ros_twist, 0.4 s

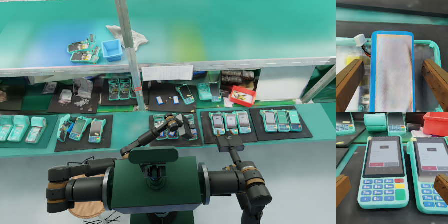R 357 -422 85, 93 1 -36, 1 -100 0, 72. L 387 -221 45, 6 -55 -83, -100 -10 0, 48. Camera -166 -34 1179, 53 -3 -85, -5 -100 0

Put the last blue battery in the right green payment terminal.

right_twist: {linear: {x: 0.000, y: 0.000, z: 0.000}, angular: {x: 0.00, y: 0.00, z: 0.00}}
right_gripper: {position: 0.072}
left_twist: {linear: {x: -0.001, y: 0.000, z: 0.036}, angular: {x: 0.00, y: 0.01, z: 0.00}}
left_gripper: {position: 0.047}
